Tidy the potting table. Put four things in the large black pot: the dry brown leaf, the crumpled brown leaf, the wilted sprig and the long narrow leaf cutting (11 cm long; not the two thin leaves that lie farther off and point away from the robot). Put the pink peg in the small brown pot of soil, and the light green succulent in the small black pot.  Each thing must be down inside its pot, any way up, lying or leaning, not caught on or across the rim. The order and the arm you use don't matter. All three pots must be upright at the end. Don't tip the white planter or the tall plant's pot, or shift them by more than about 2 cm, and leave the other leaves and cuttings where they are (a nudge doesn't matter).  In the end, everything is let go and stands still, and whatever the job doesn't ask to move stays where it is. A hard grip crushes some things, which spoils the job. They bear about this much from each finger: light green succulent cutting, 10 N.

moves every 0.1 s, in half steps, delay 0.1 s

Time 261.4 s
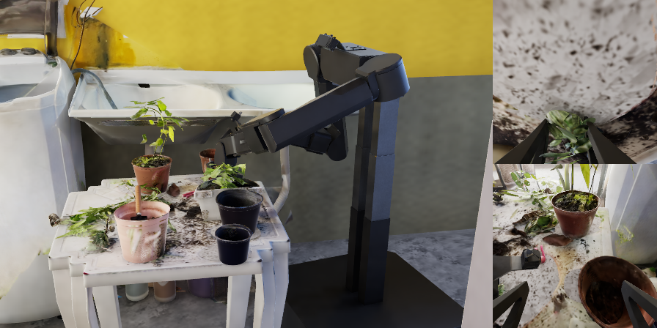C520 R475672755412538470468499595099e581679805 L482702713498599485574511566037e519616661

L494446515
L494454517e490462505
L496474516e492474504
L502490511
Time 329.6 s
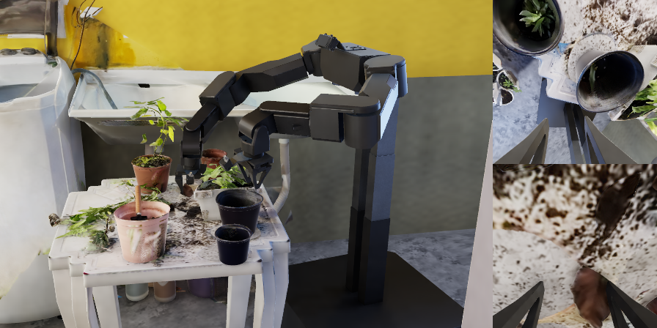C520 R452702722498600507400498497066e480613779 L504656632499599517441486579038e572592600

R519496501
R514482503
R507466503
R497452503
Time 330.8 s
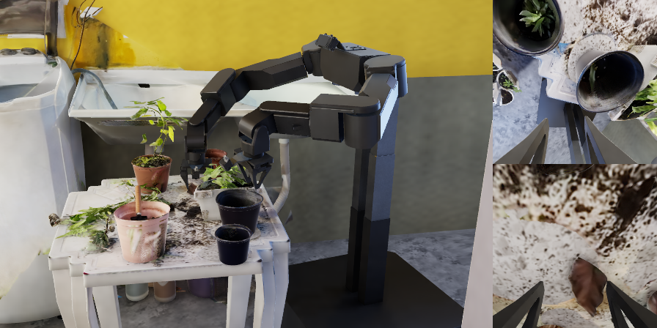C520 R456697722500600507400501496066e480611783 L504656632499599517441486579038e572592600

R496496500
hold
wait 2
R493502502503512499500
R486504503504526500500
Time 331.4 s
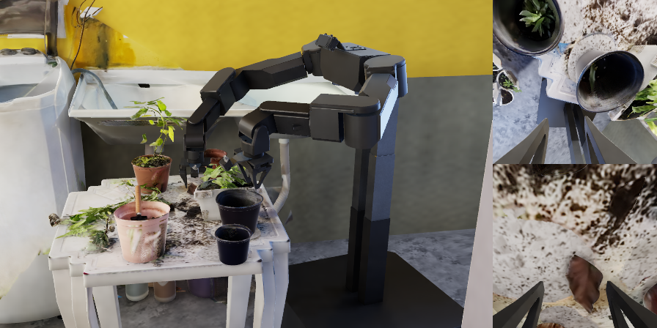C520 R455696723500600507400500497066e480610783 L504656632499599517441486579038e572592600

R482514502506530500500
R484522503507532498500
R494538504505520498500
R507544492
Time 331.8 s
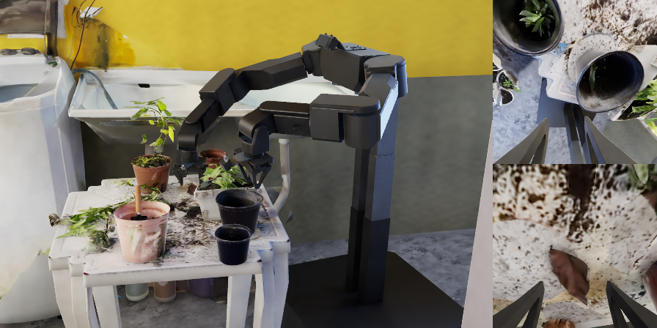C520 R450696726501599511402499519066e480611783 L504656632499599517441486579038e572592600

R511536489
R507528494e500504477
R503522497e499498478
R505520498
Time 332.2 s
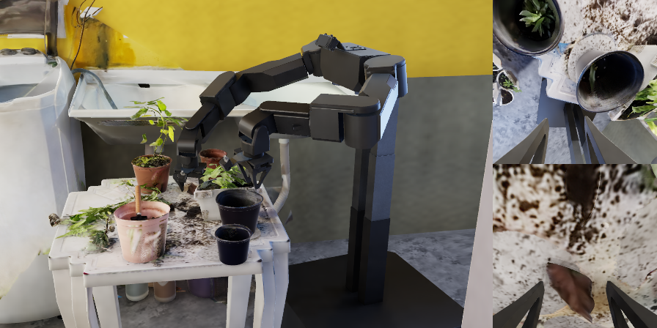C520 R451702726503599510402501520066e480614781 L504656632499599517441486579038e572592600

R501512492
R502512490
R503512493502496501495
R503512493502498501495
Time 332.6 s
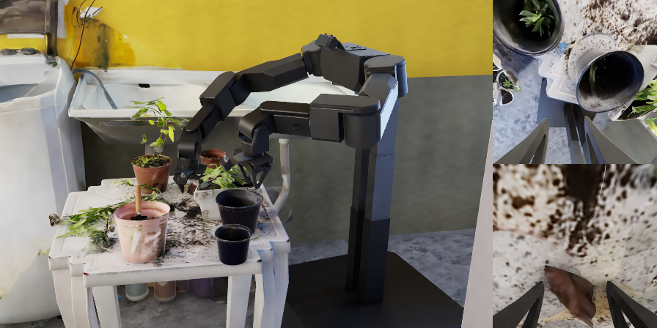C520 R451703726503599510402501520065e480614780 L504656632499599517441486579038e572592600

R505512491502498501490
R507510492502496501490
R508510490502496501490
R507510492504496500490
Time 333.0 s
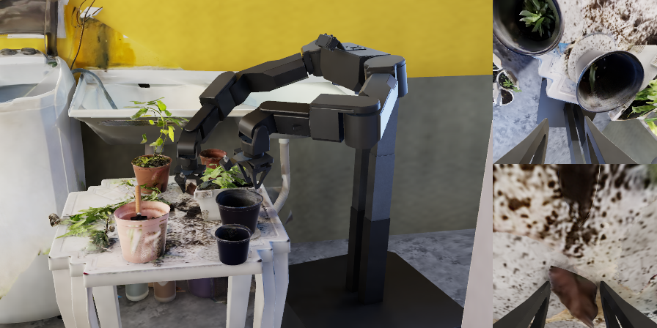C520 R450703726502599510402500521050e480614780 L504656632499599517441486579038e572592600

R508508490503496499490
R507508494502498501490
R505508498500500500490
R507508498500498500495
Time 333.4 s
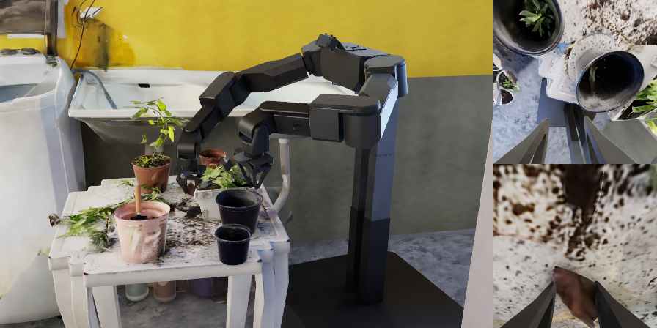C520 R451703725502599511402500520041e480614779 L504656632499599517441486579038e572592600

R507508498500498500495
R507498498500498500495
R504488500500500500505
R504466500
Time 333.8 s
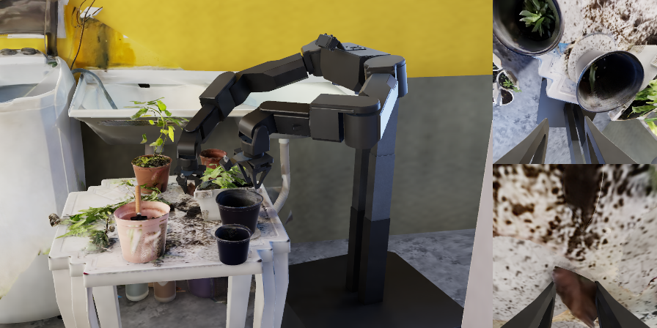C520 R451703725502599510402500520041e480613779 L504656632499599517441486579038e572592600

R504448500
R499456497
R495480509
R497496509
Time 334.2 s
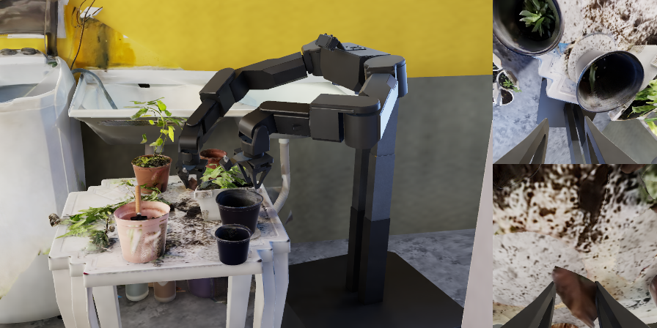C520 R452696723501599511402499518041e479610780 L504656632499599517441486579038e572592600

R500496506
R500496506
R500498506
R500498506
R499498504
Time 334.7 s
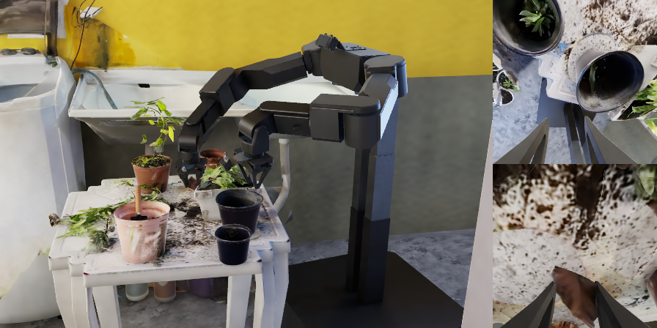C520 R452696723502599511402500518041e479610780 L504656632499599517441486579038e572592600

hold
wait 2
R501488481496502500500
R501476462491504501500
R502458430484504503500
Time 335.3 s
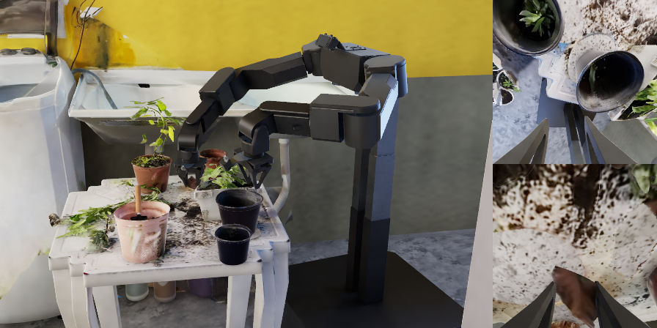C520 R451695723502600509402500521041e479610781 L504656632499599517441486579038e572592600

R499444406479504505500
R500432385474504505500
R507430372473502505500
R512434376473502503500
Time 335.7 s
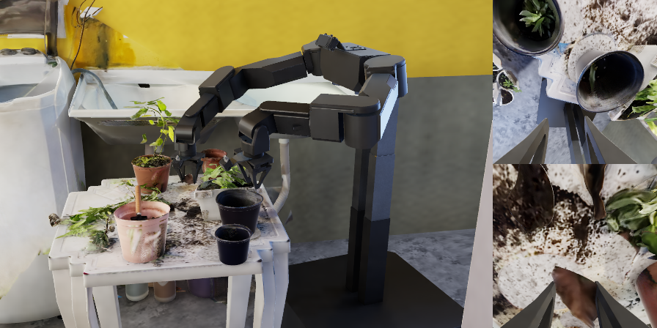C520 R450686709500600496404501528041e479608778 L504656632499599517441486579038e572592600

R510436382474504501500
R511438385473504498500
R512438383472506496500
R514440388470508493500
